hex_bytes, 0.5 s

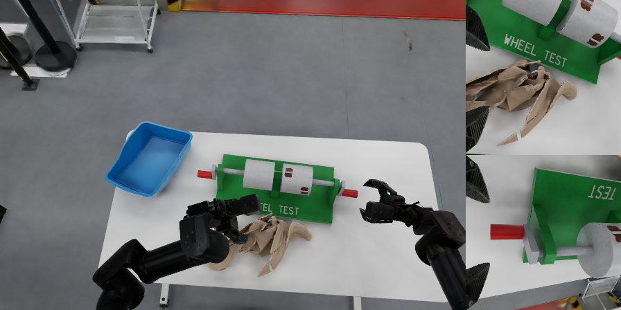R 414 1254 464, -36 76 53, 12 -53 84, 78. L 11 1177 349, 40 90 13, 17 7 -98, 72. Camera 1354, -2 89 45, 100 2 0

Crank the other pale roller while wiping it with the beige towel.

8147FE9BF7E97F97F56398C4847B2780B814605006
